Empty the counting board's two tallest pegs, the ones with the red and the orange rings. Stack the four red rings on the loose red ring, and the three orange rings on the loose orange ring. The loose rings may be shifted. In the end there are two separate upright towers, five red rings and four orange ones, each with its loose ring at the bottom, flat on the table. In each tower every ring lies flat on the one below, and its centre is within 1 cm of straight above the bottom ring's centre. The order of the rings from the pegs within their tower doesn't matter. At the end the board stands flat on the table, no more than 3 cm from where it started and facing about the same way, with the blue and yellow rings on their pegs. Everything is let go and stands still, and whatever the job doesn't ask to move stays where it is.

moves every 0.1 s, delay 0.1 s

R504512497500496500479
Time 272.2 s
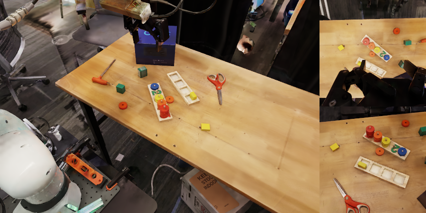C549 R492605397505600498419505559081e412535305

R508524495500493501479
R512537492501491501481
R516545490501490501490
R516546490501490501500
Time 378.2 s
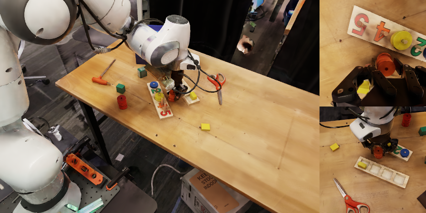C549 R515674412500600501440499580050e442545344

R498500498500500500505
R498501498
R498501498
R499501499
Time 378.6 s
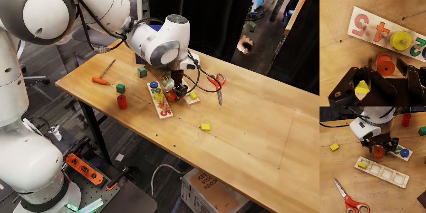C549 R515674412500600501440499580055e442545343

hold
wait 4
R501496500
R500493500
R500486500
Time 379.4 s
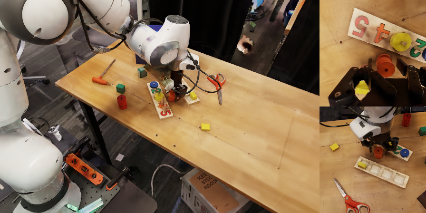C549 R515673412500600501440499580055e441544342

R500481499
R500468498
R500457498
R501443497
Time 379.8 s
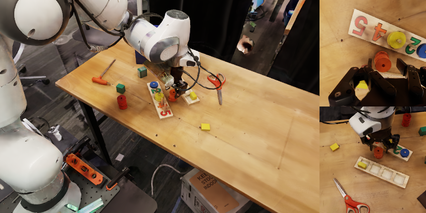C549 R514667412499600502440498580055e439542339

R503433497
R504438497
R504446498
R504467498
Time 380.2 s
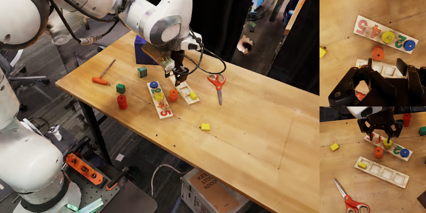C549 R513648412499600504440497580055e436539332

R505485499497500499500
R506497499496500499500
R506501499496500499500
R507502500496500499500
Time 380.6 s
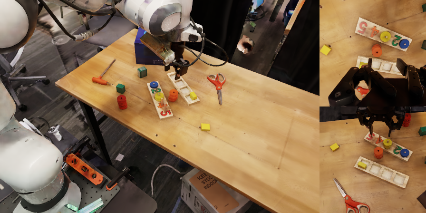C549 R513644411499600504440496580055e434538329

R507501501497501499500
R507501502
R506501503
R504502502
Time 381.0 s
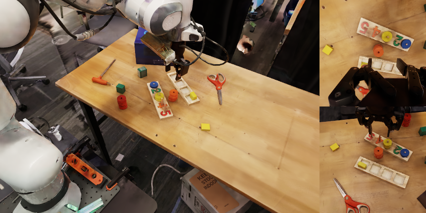C549 R514644411500600502440498580055e434538330

R502501502
hold
hold
hold
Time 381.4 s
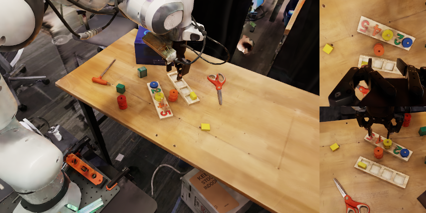C549 R515644412500600501440499580055e435539331

hold
hold
hold
hold
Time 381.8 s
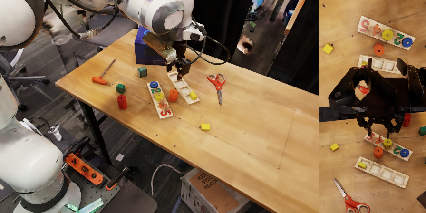C549 R515644412500600501440499580055e435539331

hold
hold
hold
hold
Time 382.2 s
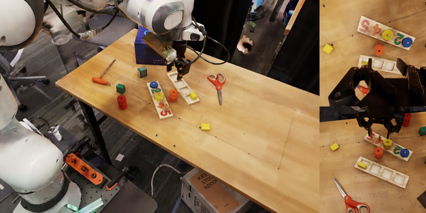C549 R515644412500600501440499580055e435539331

hold
hold
hold
hold
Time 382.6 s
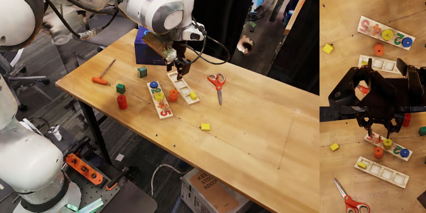C549 R515644412500600501440499580055e435539331

hold
hold
R499501499
R499501499
done
